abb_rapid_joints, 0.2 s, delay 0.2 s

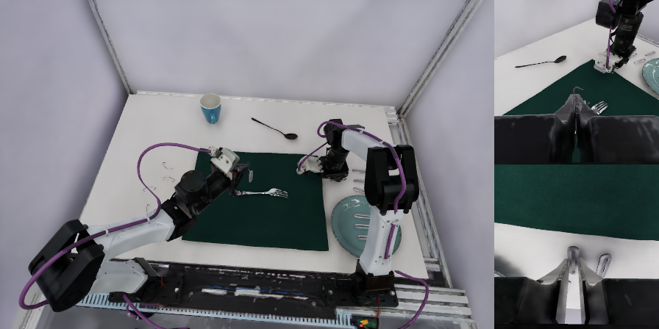R joints 6 121 84 -55 1 -89, 385 -295 13, -2 0 -100, 99 11 -2, 12. L joints -43 71 30 40 -1 1, 293 32 219, 74 -68 -3, -68 -74 0, 1. Camera -162 28 930, 55 0 -84, 1 -100 1
T_ROB_R: MoveAbsJ [6.1,120.9,84.5,-54.5,0.7,-89.1], vmax, fine, tool0;
T_ROB_R: g_MoveTo 12.1;
T_ROB_L: MoveAbsJ [-43.4,71.2,29.7,40.4,-1.0,0.6], vmax, fine, tool0;
T_ROB_L: g_MoveTo 0.6;

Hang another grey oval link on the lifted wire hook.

T_ROB_R: MoveAbsJ [4.3,115.5,85.0,-58.0,-5.3,-86.5], vmax, fine, tool0;
T_ROB_R: g_MoveTo 5.2;
T_ROB_L: g_MoveTo 0.0;
